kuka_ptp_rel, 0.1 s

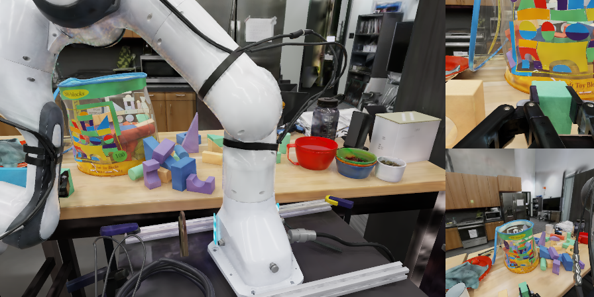R joints 67 47 20 -115 -86 73 -18, 298 435 64, 95 -31 2, -31 -95 -1, 32. Camera -494 203 421, 89 -26 -37, -28 -96 0

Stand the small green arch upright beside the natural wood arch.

PTP_REL {A1 0.31, A2 0.18, A3 -0.19, A4 0.22, A5 -0.02, A6 -0.64, A7 0.07}
GRIP(63.6)
